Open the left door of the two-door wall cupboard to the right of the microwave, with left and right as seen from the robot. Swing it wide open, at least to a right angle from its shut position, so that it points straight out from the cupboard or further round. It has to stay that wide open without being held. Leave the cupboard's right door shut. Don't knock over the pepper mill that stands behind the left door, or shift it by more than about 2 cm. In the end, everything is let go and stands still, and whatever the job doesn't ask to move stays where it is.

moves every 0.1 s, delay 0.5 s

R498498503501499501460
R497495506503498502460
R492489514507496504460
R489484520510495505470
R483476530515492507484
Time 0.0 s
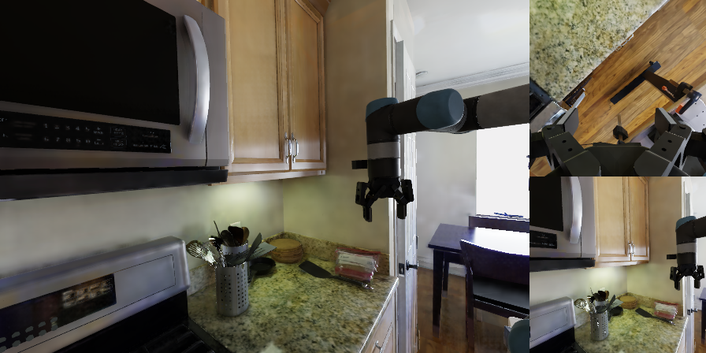C502 R573536389502600498599498510085

R481470536518490509500
R476464543521488511500
R475462546523488512500
R473460547524487513500
R474461547524487513500
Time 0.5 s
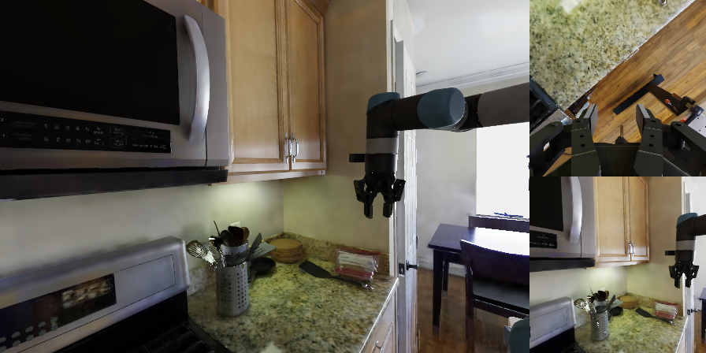C502 R569530396496599510599502516040

R474462547523487512500
R474463548523487512500
R474463548523487512500
R474464547523487512500
R474464547523487512500
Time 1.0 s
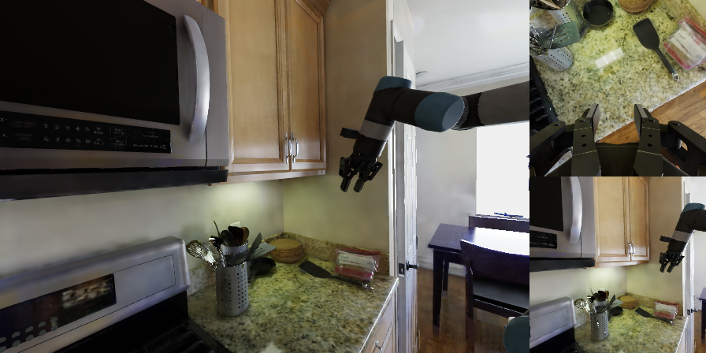C502 R557512416472586542592511538040

R474464547523487512500
R477467542521489511500
R479471537518490509500
R484478529514492507500
R487482524511493506500
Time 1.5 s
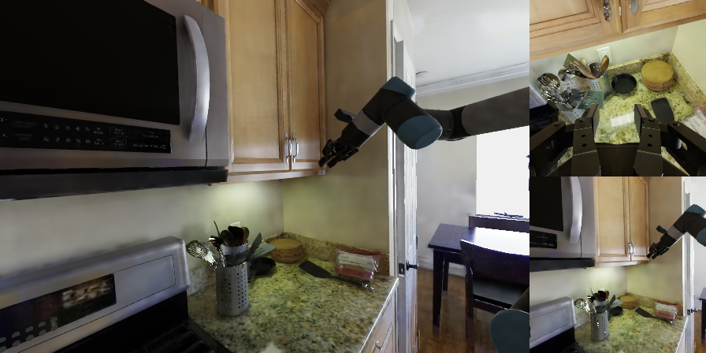C502 R546495436449561560581510558040

R492489515507496504500
R495493511505498502500
R498498506
R499501503
R500502501
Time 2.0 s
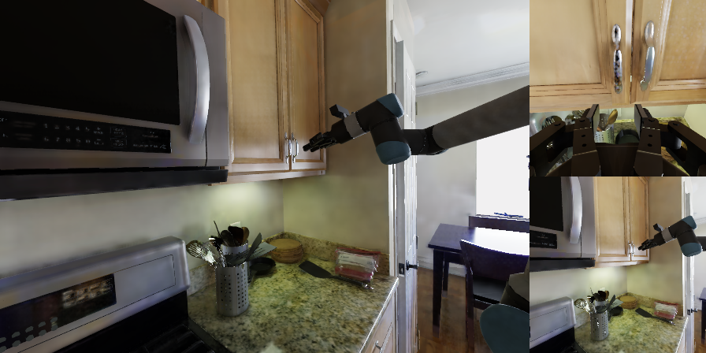C502 R536481453431533565569502572040

R500502500
R500502500
R500503500
R500502500
hold
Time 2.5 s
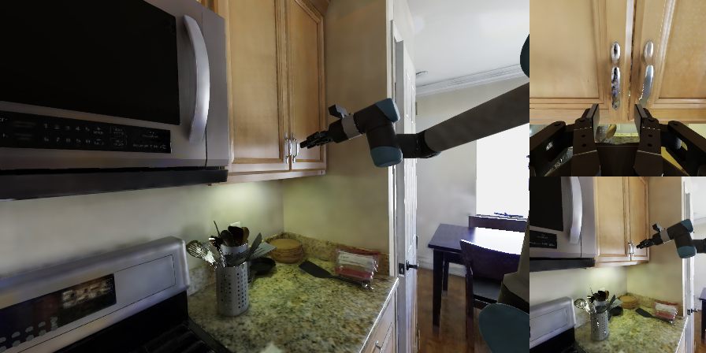C502 R535478457428527565567500574040

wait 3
R496501504
R492502507
R482502515
R476501519
R473500522
R475500521
R481499516
R486499512
R493498506
R496498504
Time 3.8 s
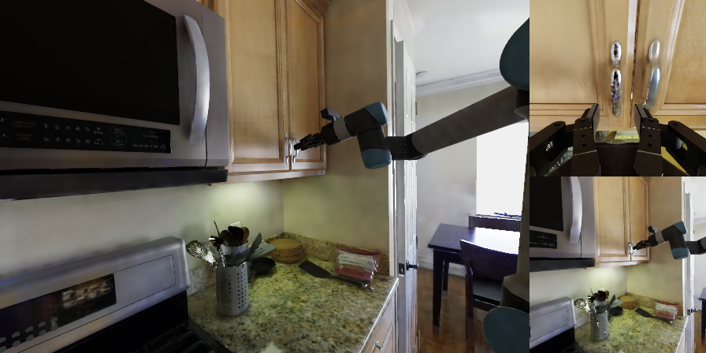C502 R528479462428527564567500574040

R498497501
R499498501
R499498500
hold
hold
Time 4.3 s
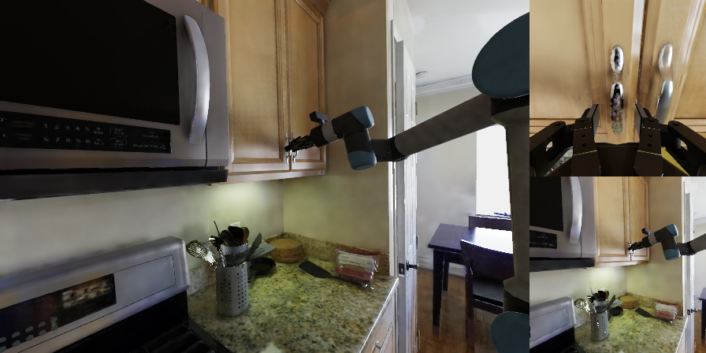C502 R521480468428527564567500574040

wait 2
R500499500500500501483
R501499500500500501483
R501500499500500500476
R501501499500500500490
R501501499500500500489
R501500499
R503501497500501500484
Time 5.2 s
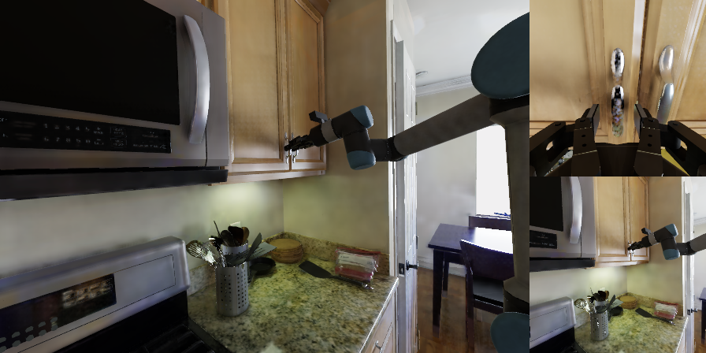C502 R521479468428526564567500574026

R504500495500501500487
R509500489500502500487
R512501485499503500487
R518501477500505500490
R520501473500507500490
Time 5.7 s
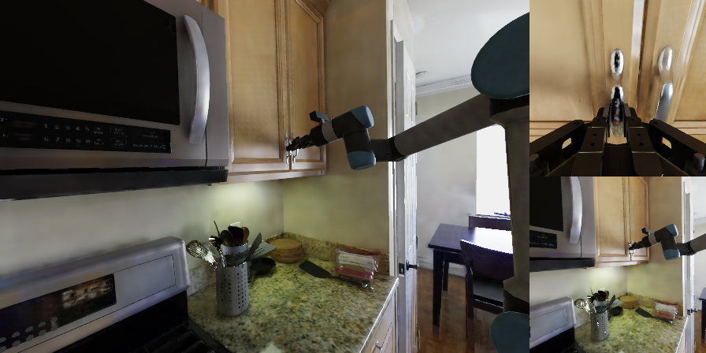C502 R521479468428526565567500574013

R523501466500508500490
R523501463499508500490
R522501460499508500490
R520501460500509500490
R518501459500509500490
